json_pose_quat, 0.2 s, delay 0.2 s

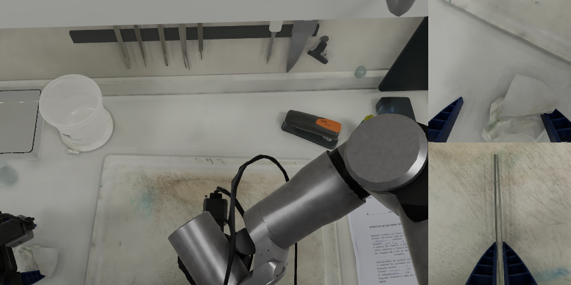R 256 5 36, 21 -1 -98, -7 -100 -1, 7. L 288 359 28, 21 -46 -87, -91 -42 1, 95. Camera 124 9 881, 41 -1 -91, -4 -100 0
{"right": {"position": [0.256, 0.005, 0.036], "rotation": [0.001, 0.994, -0.034, 0.106], "gripper": 0.007}, "left": {"position": [0.288, 0.359, 0.028], "rotation": [0.142, 0.815, -0.518, 0.216], "gripper": 0.095}}

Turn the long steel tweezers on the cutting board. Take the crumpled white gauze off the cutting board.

{"right": {"position": [0.255, 0.005, 0.028], "rotation": [0.002, 0.994, -0.034, 0.105], "gripper": 0.040}, "left": {"rotation": [0.141, 0.815, -0.519, 0.216], "gripper": 0.096}}
